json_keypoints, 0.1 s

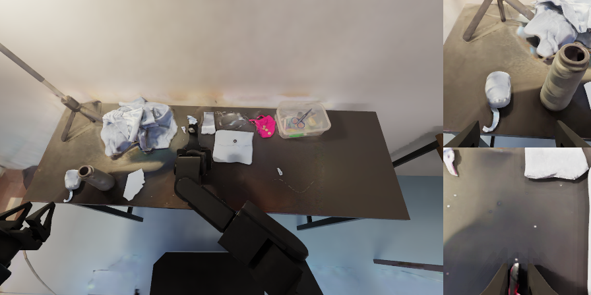R 512 -3 13, 60 0 -80, 0 -100 0, 14. L 308 357 149, 87 1 -50, 1 -100 0, 55. Camera 229 -97 659, 43 2 -90, 1 -100 -2
{"right": {"points": [440.0, -3.1, 109.4, 512.0, 14.2, 13.4, 511.9, -20.0, 13.3]}, "left": {"points": [203.6, 355.9, 209.2, 308.0, 319.6, 149.1, 307.2, 394.7, 149.3]}}

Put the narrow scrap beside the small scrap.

{"right": {"points": [438.9, -3.0, 106.3, 510.0, 12.1, 9.7, 510.1, -16.6, 9.6]}, "left": {"points": [203.6, 355.7, 208.9, 308.0, 319.0, 149.0, 307.1, 394.8, 149.0]}}
